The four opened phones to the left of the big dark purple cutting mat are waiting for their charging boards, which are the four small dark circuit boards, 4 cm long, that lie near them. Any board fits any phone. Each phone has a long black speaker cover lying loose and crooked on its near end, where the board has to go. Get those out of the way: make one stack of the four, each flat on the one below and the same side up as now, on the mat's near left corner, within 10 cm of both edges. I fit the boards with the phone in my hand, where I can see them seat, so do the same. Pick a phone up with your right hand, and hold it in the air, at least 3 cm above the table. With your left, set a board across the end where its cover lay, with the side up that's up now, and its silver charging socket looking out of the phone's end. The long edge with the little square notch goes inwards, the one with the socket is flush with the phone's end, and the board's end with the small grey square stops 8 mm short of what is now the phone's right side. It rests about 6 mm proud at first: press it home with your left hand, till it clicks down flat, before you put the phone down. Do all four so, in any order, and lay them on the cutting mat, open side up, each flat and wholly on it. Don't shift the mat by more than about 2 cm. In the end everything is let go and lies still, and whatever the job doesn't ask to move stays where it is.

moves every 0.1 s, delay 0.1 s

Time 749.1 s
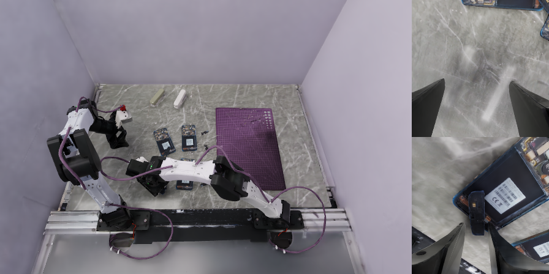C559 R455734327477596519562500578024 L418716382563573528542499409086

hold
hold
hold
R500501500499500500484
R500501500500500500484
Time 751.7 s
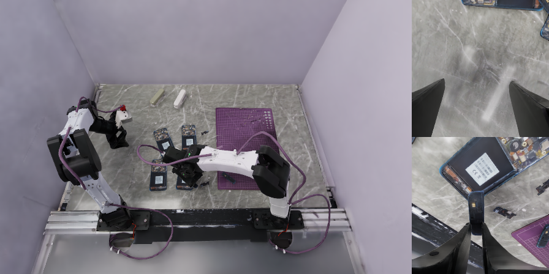C559 R494722331484597516566498575016 L418716382563573528542499409086

R573488521503497507490
R574487521504496506490
R567492518504496506490
R561497514503495504490
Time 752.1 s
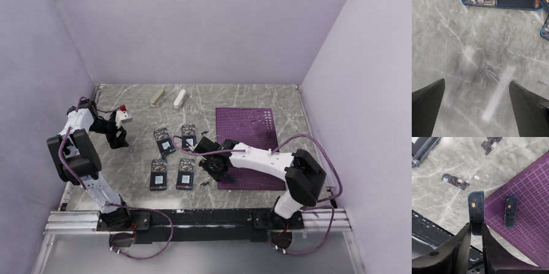C559 R519720337482597518568499573016 L418716382563573528542499409086

R540507509503494503490
R525515506502493503490
R509518503502493503490
R502517503502494504490
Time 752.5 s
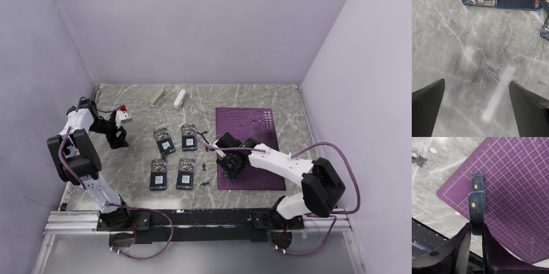C559 R533722339481597518568500573016 L418716382563573528542499409086

R498511505503496504490
R498508505503498504490
R499505504502498503490
R501504503
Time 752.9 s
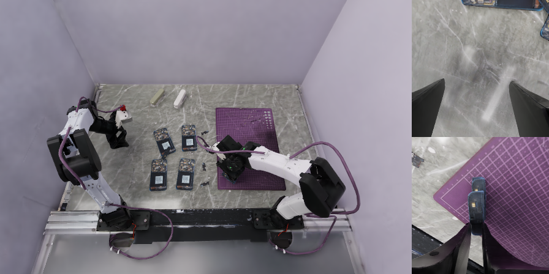C559 R532725339479596518566500575016 L418716382563573528542499409086

R501503502
R502503502
R502503501
R502503501
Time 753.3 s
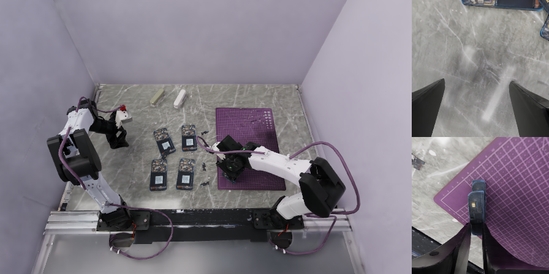C559 R532726340478596518565500576016 L418716382563573528542499409086

hold
hold
hold
hold
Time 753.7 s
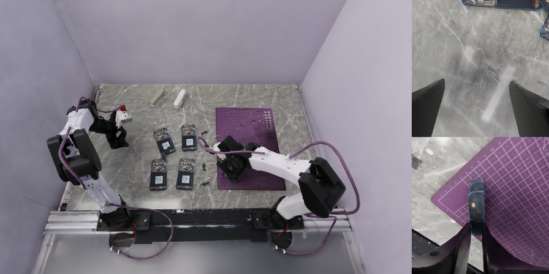C559 R532727340477596518564501577016 L418716382563573528542499409086

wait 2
R501502500
R501505500501501500490
R500508500
R499510500
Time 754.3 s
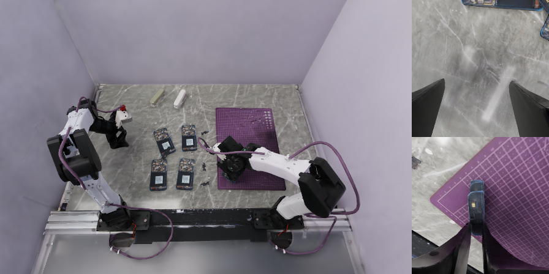C559 R533728339477596518564501577016 L418716382563573528542499409086

R498509501
R498509501
R498507501
R498507501
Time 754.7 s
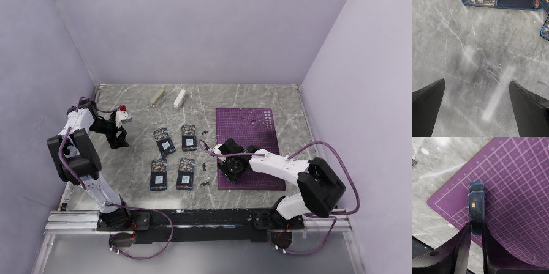C559 R533730339476595519564501577016 L418716382563573528542499409086

R499506501
R499505500
R500504500
R500504500
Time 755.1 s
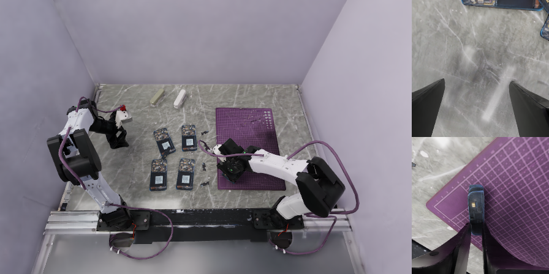C559 R533731340476595520564500577016 L418716382563573528542499409086

R500504499
R500504499
R501503499
hold
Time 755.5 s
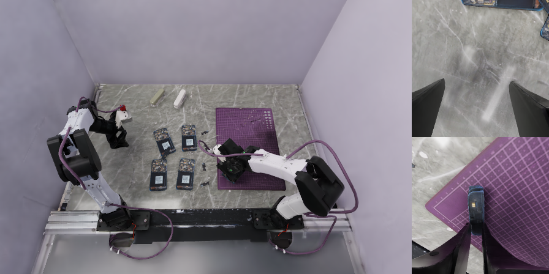C559 R532731340476595519564501577016 L418716382563573528542499409086

hold
hold
hold
hold
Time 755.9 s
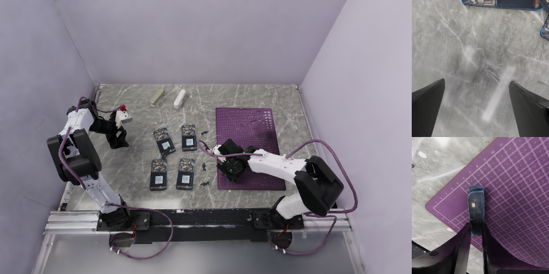C559 R533731340477595519565501576016 L418716382563573528542499409086

R500500500501501500514
R500500500501501500514
R500500500501501500513
hold
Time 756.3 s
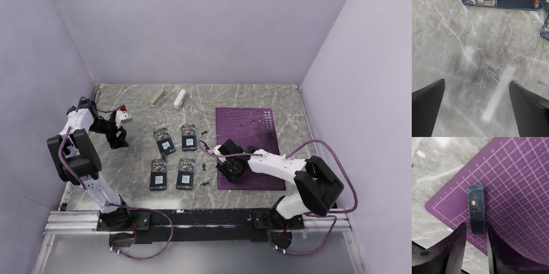C559 R533732339477595519565501576028 L418716382563573528542499409086

R499499501
hold
hold
R500499500
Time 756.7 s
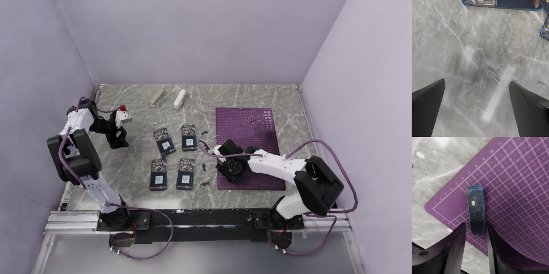C559 R533732340477595520566500575028 L418716382563573528542499409086

R500498500
R500489500
R500481500
R500471500
R498461502
R493465505501501502520
R491475505501502501520
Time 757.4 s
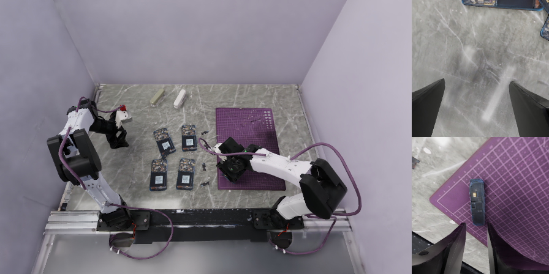C559 R533726340477595520566500575031 L418716382563573528542499409086

R476486509502509502514
R460491515503515504500
R438491526506523506500
R424491535510529509500
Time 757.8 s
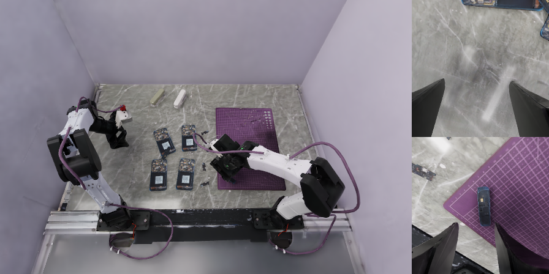C559 R526723341477595523570500571048 L418716382563573528542499409086

R417490541513534510500
R414488543515537511500
R416488545516538510500
R418488545517539509500
